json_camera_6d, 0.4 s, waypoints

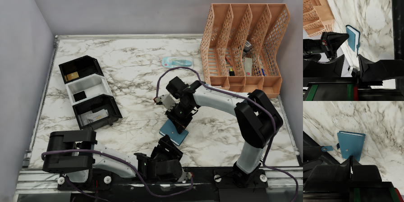R 117 122 982, -30 58 76, 54 -55 64, 3. L 57 167 925, 47 -33 82, -32 80 51, 49. Camera 955, 0 -49 -87
{"right": {"position": [0.117, 0.122, 0.982], "rotation": [-0.788, -0.598, 0.145, 0.537, -0.554, 0.635], "gripper": 0.003}, "left": {"position": [0.057, 0.167, 0.925], "rotation": [0.818, 0.507, -0.272, -0.325, 0.797, 0.509], "gripper": 0.049}}

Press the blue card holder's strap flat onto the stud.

{"right": {"position": [0.120, 0.126, 0.993], "rotation": [-0.800, -0.580, 0.157, 0.538, -0.575, 0.617], "gripper": 0.003}, "left": {"position": [0.062, 0.158, 0.920], "rotation": [0.811, 0.513, -0.281, -0.324, 0.794, 0.515], "gripper": 0.049}}
